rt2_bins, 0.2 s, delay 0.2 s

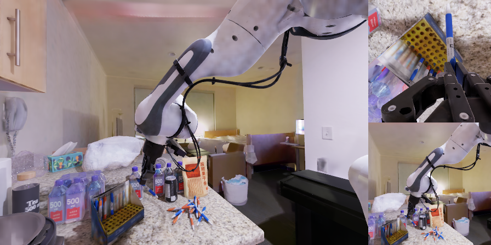R 597 66 207, 37 13 -92, -87 40 -29, 11. Camera 113 326 417, 70 -71 1, -71 -70 -2

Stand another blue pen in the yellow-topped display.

0 133 129 128 154 122 114 255
